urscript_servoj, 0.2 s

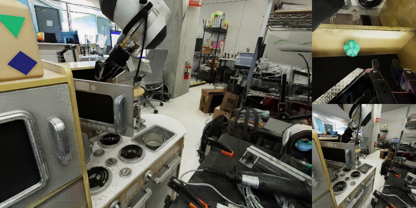R joints -15 29 28 -113 50 176 -57, 731 119 369, 57 34 -75, -31 93 19, 23. Camera 202 413 511, 59 -72 -36, -76 -65 5
servoj([-0.2649, 0.5020, 0.4958, -1.9681, 0.8704, 3.0709, -0.9988])
rq_move(186)

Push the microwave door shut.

servoj([-0.0203, 0.2416, 0.2741, -2.1785, 0.6688, 2.9801, -0.6316])
rq_move(255)
